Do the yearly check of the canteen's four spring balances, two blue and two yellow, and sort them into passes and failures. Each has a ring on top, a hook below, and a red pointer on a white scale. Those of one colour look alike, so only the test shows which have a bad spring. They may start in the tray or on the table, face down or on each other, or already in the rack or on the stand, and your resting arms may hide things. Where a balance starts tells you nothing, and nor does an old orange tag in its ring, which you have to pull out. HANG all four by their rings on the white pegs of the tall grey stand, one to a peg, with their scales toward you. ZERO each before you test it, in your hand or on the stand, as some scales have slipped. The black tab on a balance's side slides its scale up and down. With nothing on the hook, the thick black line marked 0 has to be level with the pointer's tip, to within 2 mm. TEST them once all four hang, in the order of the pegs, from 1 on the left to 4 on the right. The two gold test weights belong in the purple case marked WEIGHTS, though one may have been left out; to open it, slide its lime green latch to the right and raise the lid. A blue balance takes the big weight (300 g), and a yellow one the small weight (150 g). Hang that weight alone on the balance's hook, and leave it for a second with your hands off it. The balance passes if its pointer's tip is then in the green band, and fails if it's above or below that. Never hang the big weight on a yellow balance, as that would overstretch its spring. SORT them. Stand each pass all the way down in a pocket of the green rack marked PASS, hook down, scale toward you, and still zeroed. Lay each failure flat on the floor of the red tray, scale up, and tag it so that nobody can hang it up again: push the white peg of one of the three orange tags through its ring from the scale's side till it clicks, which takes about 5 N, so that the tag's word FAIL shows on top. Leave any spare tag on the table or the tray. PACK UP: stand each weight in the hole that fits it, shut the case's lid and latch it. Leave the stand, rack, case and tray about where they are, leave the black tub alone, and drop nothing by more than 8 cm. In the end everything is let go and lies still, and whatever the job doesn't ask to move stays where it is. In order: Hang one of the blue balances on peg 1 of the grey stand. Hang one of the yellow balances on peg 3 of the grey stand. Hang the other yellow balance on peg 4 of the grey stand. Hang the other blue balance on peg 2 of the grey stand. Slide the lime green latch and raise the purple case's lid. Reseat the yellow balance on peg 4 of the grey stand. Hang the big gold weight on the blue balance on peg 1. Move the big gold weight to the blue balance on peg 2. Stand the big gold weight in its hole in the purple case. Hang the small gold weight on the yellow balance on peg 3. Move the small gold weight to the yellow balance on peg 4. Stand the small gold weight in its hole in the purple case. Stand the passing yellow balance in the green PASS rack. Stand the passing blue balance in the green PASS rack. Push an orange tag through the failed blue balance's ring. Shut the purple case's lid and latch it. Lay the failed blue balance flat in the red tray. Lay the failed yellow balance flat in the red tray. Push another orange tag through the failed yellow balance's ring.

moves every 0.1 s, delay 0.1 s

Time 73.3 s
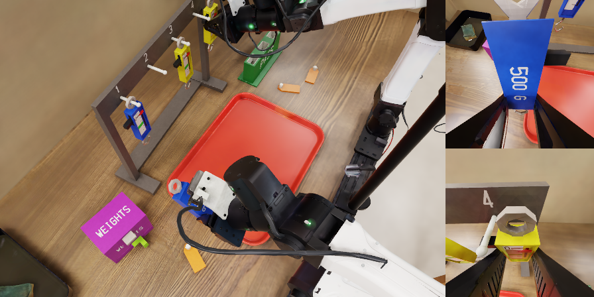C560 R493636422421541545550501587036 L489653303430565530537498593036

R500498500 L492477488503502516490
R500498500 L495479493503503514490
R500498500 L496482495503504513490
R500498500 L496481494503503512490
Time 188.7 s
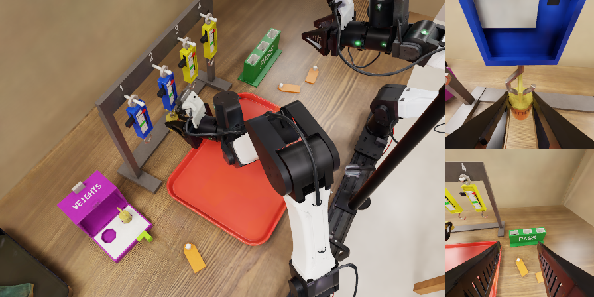C560 R556639418427535559563500578057 L466673374412525541542499591032

L505530501497502498500
L505529501497502498500
L505531500496502497500
L505531500496502497500
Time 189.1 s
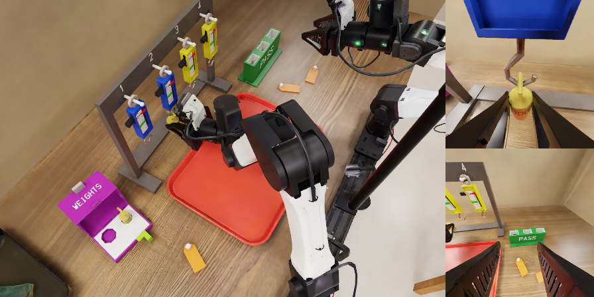C560 R556639418427535559563500578057 L466675374412524541542498591032

L505527500496502497500
L505525500496502497500
L505524500496502497500
L505524500496502497500
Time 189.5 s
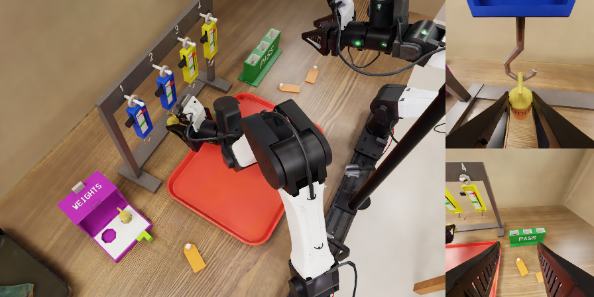C560 R556639418427535559563500578057 L466677374412524541542498591032

L505524500496502497500
L505521500497502498500
L504514500498502498500
L503509500
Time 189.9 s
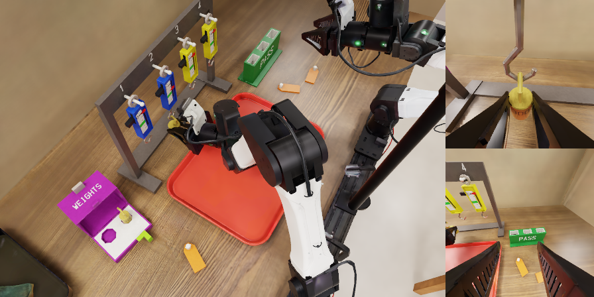C560 R556639418427535559563500578057 L466681374413526541543500590032

L502505500
L501504500
L501503499
L501503499
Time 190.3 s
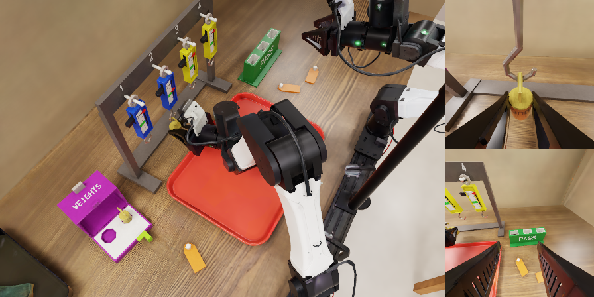C560 R556639418427535559563500578057 L467682374413527542544500590032

L500502499
hold
hold
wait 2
L500500500500500500524
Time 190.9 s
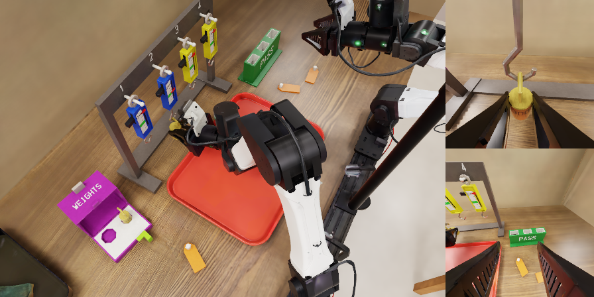C560 R556639418427535559563500578057 L467682374414527542544500590032

L500500500500500500524
L500500500500500500512
hold
hold
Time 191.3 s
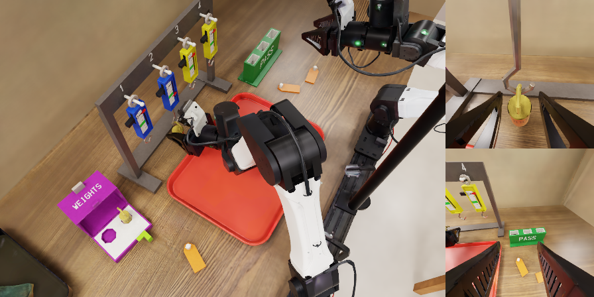C560 R556639418427535559563500578057 L467682374414527542544500590055

hold
L510496495
L520492491
L524471489
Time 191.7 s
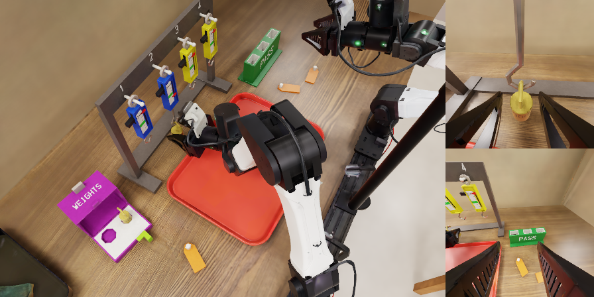C560 R556639418427535559563500578057 L468684372414529542544502590055

L522444492504498503500
L513429495507497505500
L508433495507497505500
L505452494504497503500
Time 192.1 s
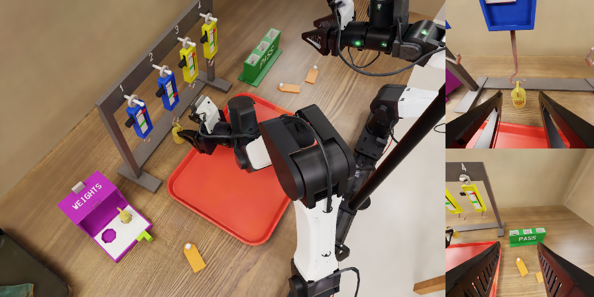C560 R556639418427535559563500578057 L476671370415529543545502589055

L504465494503497502500
L502476497503498502500
L501480498504498503500
L500483499504498502500
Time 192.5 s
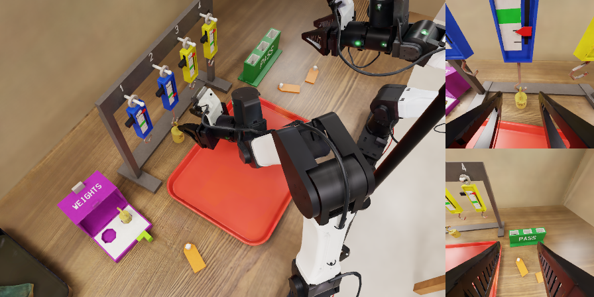C560 R556639418427535559563500578057 L477666369414529542545502589055

L500484499503498502500
L500483499504498502500
L500483499504498503500
L500485499503499502500
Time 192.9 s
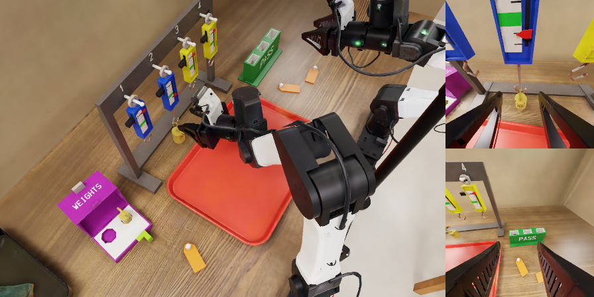C560 R556639418427535559563500578057 L477664369414528542544501590055

L500491500
L500496500
hold
hold
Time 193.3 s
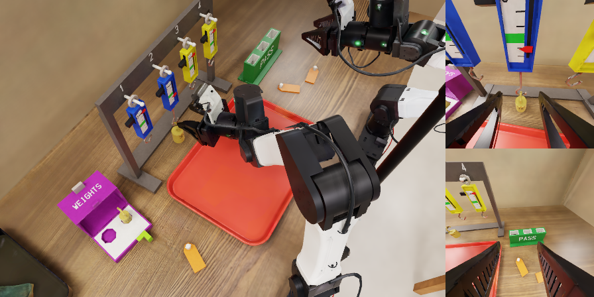C560 R556639418427535559563500578057 L477662368413527542543500590055

hold
L495514499499500499500
L491528498498500497500
L488542496496500496500
L489557496493502494500
L491561496494503493500
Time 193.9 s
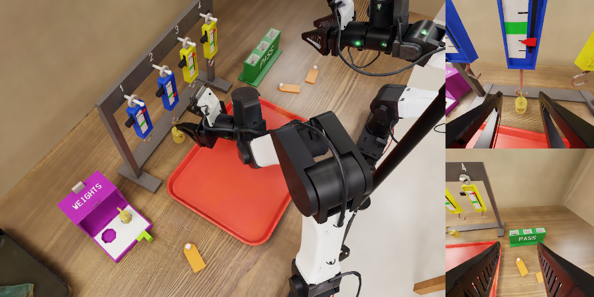C560 R556639418427535559563500578057 L475666369413526541542499591055

L494562498494505493500
L496548498495504494500
L491544500495504494500
L485542504497504495500
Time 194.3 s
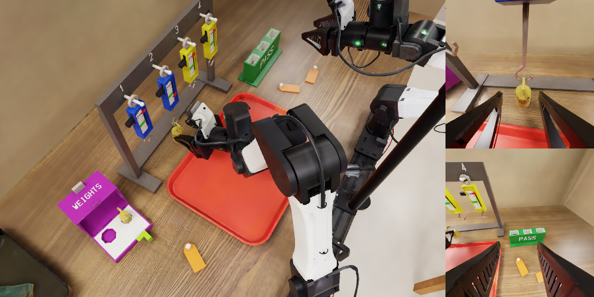C560 R556639418427535559563500578057 L473679369415531542545501589055

L481538506497503495500
L482527509498503496500
L493507513500504499500
L502499514501505500500
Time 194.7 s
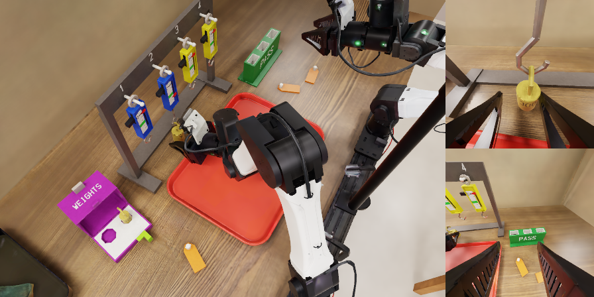C560 R556639418427535559563500578057 L468687370416534543545500589055

L504502510499504500500
L501502508499503500500
L501502507499503499500
L500503506499503499500
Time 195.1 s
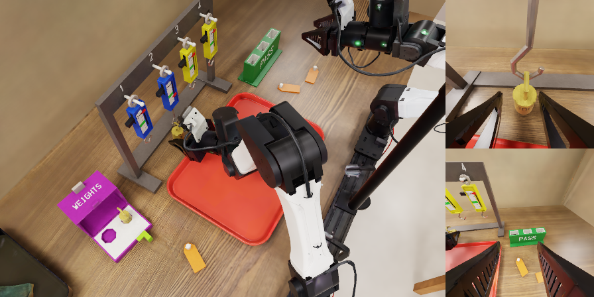C560 R556639418427535559563500578057 L468686371417534544546500589055

L500503506
L500501506
L500502505
L500504502
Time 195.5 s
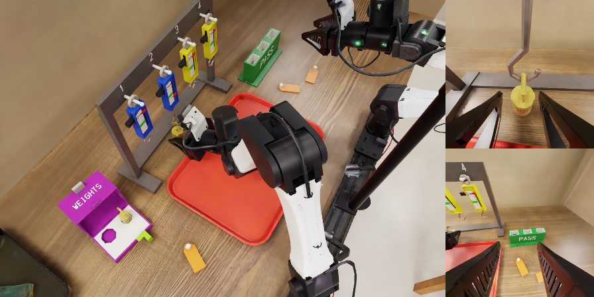C560 R556639418427535559563500578057 L468686372417534544547500588055

L500504501499501500495
L500504500499500500495
L499504499499500500494
L500504499500500500494
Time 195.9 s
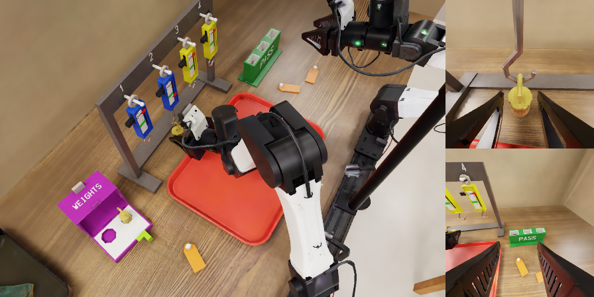C560 R556639418427535559563500578057 L468686373418534546548500588050

L500504499500500500494
L500503499500499500494
L500501499500499500494
L500500499500500500494
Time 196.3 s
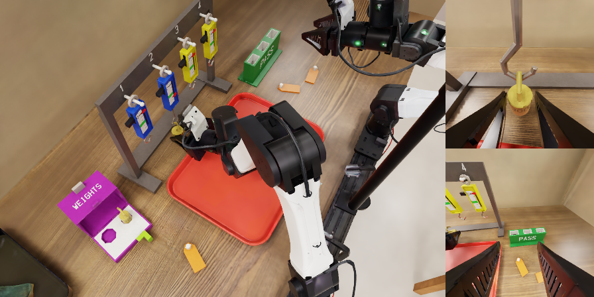C560 R556639418427535559563500578057 L469687373418534545549500587042

L500500500500500500494
L500500500500500500494
L500500500500500500494
L500500500500500500494
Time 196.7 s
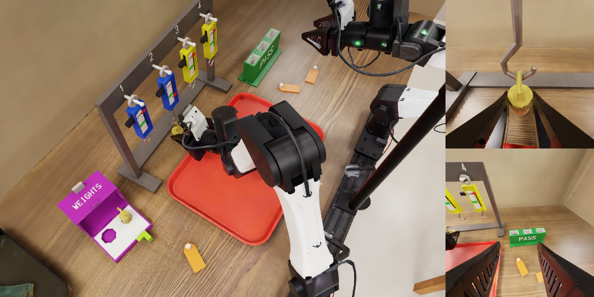C560 R556639418427535559563500578057 L469687373418534545549500587033

L500500500500500500494
L500500500500500500495
L500500500500500500495
L500481501502500501507
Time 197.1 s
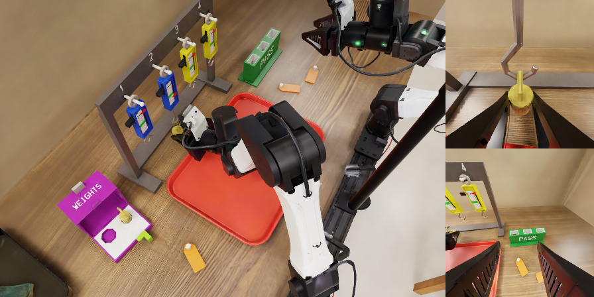C560 R556639418427535559563500578057 L469687373418534546549500587032

L499462501503500501500
L499449501504500501500
L498436504507500503500
L505438511508501504500
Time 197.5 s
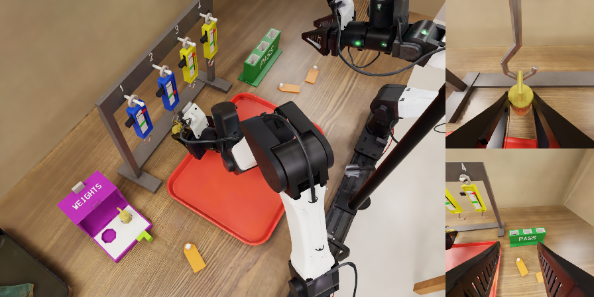C560 R556639418427535559563500578057 L469684372419538545549503587032

L510441517508502504500
L506453516508501504500
L499461510508499504500
L493468503507497504500
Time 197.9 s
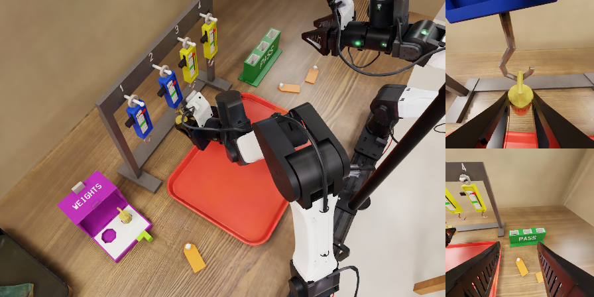C560 R556639418427535559563500578057 L473677375421539547552503585032

L491472500507496503500
L490474500506496503500
L489475499506496503500
L489475499506496503500
L490475499506496503500
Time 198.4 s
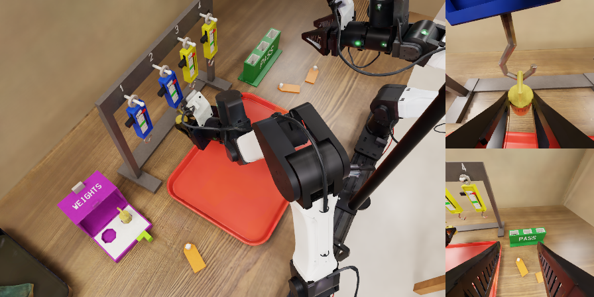C560 R556639418427535559563500578057 L472677375421539547552503585032

L492475501506496503500
L492475501506496503500
L492475501506496503500
L492475501506496503500
L492476500506497503500
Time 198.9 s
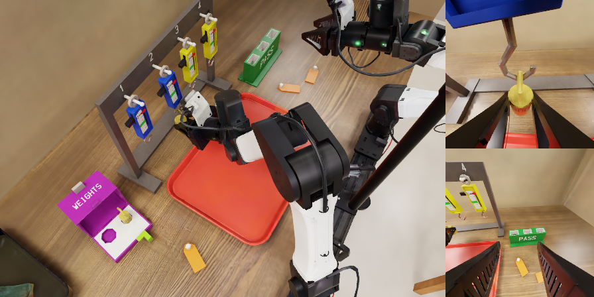C560 R556639418427535559563500578057 L472677375420539546552503586032

L494479499505497503500
L496483499504498502500
L498490500503499502500
L499496501
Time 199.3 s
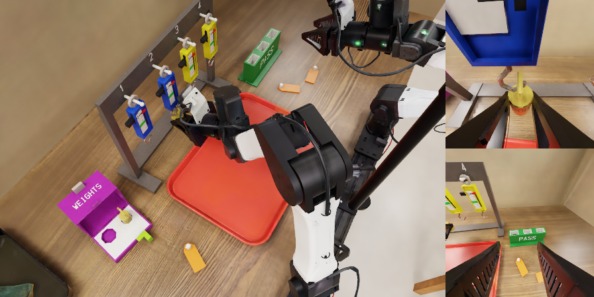C560 R556639418427535559563500578057 L470671375418535546549501587032

hold
hold
hold
L504502506
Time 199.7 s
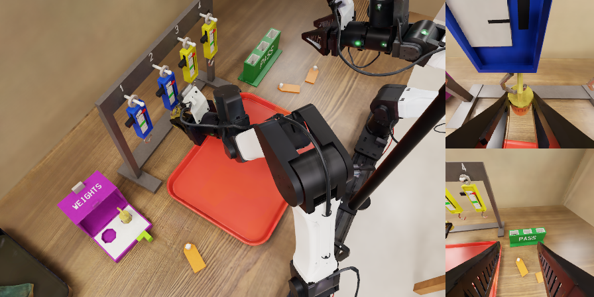C560 R556639418427535559563500578057 L470671375418534546549500587032

L507503511
L509504515
L510508517
L510512513498501498500
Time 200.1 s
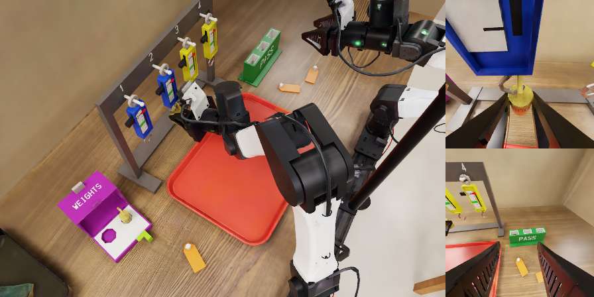C560 R556639418427535559563500578057 L470668377417532546548499587032

L507513508497500498500
L510514502497500498500
L514513501497500499500
L517513500497500499500
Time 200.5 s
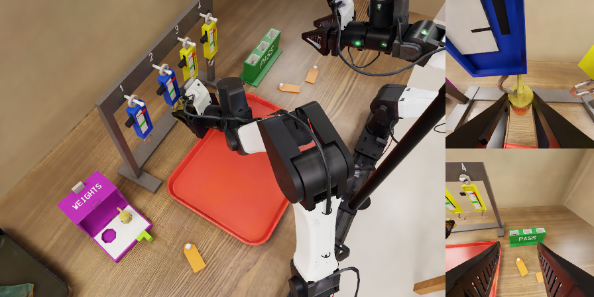C560 R556639418427535559563500578057 L471668379417533546548498588032

L516514498497500499500
L515514495497500499500
L515515493496500499500
L516514493496500499500
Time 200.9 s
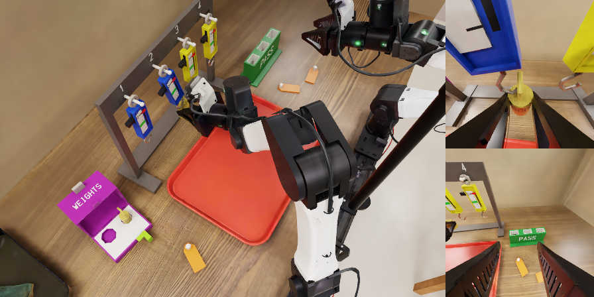C560 R556639418427535559563500578057 L475669379417533546548499587032

L516511494497500499500
L514509494
L511509493
L509508494
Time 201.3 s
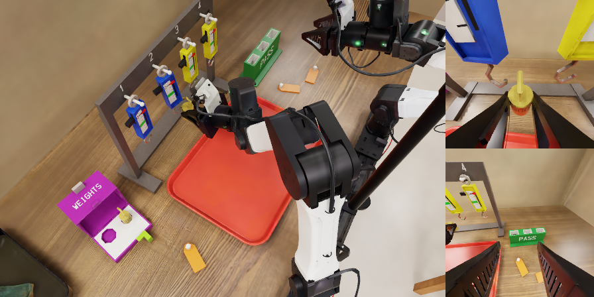C560 R556639418427535559563500578057 L477670379417533546548499588032

L508509494
L508509494498501498500
L508509495497501498500
L507508497
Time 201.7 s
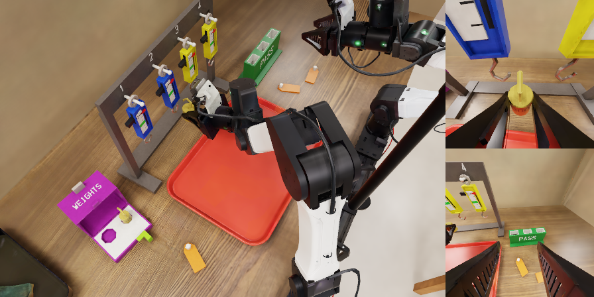C560 R556639418427535559563500578057 L478670378417533545548499588032

L505505498
L503503498
L500502498
hold
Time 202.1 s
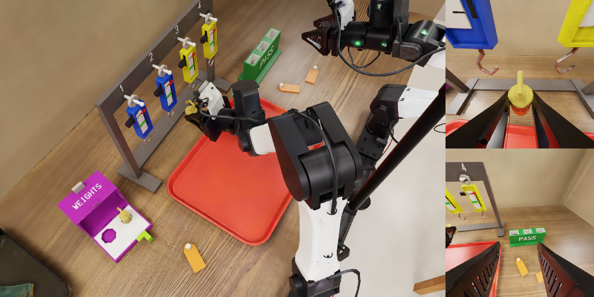C560 R556639418427535559563500578057 L479672378418535545548500587032

hold
hold
hold
hold
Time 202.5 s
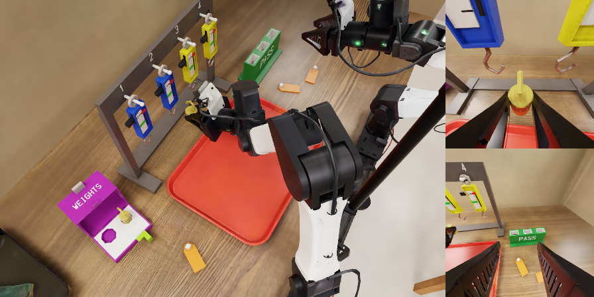C560 R556639418427535559563500578057 L479672378418535545548500587032

hold
hold
L511499493501501501500
L521497485502502501500
L515492475503504500500
